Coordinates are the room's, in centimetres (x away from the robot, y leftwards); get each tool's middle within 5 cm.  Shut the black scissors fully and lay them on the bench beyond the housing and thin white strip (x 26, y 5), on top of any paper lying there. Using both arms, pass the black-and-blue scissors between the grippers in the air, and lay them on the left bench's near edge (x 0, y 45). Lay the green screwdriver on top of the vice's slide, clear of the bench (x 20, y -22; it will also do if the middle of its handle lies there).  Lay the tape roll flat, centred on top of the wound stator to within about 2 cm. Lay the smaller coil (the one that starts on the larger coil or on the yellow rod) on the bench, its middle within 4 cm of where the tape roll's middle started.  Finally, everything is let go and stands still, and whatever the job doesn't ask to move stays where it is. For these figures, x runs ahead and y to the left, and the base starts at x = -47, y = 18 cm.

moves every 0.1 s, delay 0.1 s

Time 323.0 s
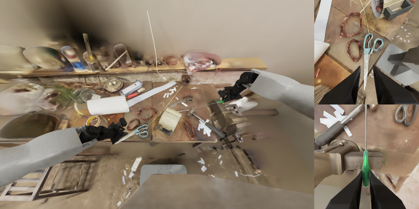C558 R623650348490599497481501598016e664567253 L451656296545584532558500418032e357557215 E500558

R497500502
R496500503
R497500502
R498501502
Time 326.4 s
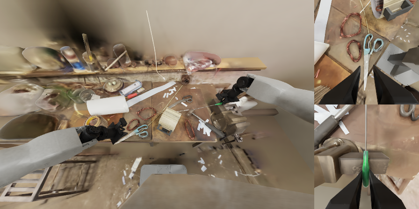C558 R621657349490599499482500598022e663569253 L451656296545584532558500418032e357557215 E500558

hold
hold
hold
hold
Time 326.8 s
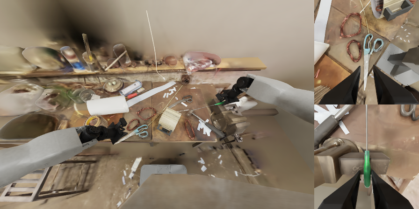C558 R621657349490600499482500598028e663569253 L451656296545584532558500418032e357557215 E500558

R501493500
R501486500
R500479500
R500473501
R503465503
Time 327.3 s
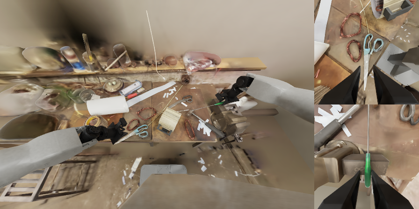C558 R620654348490599497480500598028e664568253 L451656296545584532558500418032e357557215 E500558

R504461503
R503467502
R501475501
R501487500
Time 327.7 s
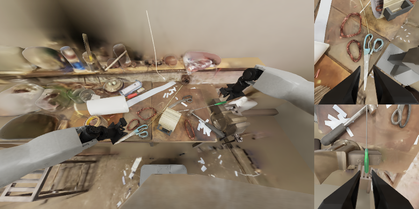C558 R620641349490600499480499598028e665565252 L451656296545584532558500418032e357557215 E500558

R501495499
R501498499
R501498499
R501498499
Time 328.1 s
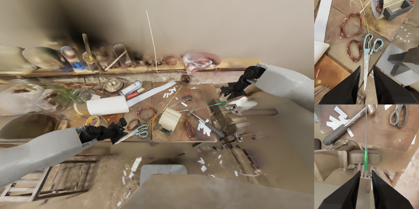C558 R620640349490600499480499598028e665564251 L451656296545584532558500418032e357557215 E500558

R501499499
hold
hold
hold
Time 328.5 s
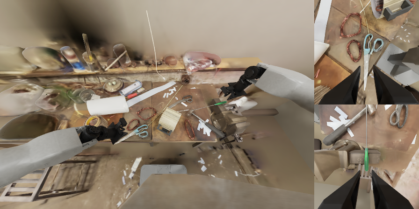C558 R620639349490600499481499598028e665564251 L451656296545584532558500418032e357557215 E500558

hold
hold
hold
hold
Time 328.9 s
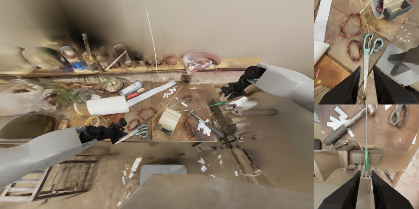C558 R621639349490600499481500598028e665564251 L451656296545584532558500418032e357557215 E500558

hold
hold
hold
hold
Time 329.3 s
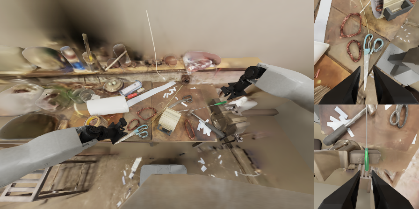C558 R621639349490600499481500598028e665564251 L451656296545584532558500418032e357557215 E500558

done
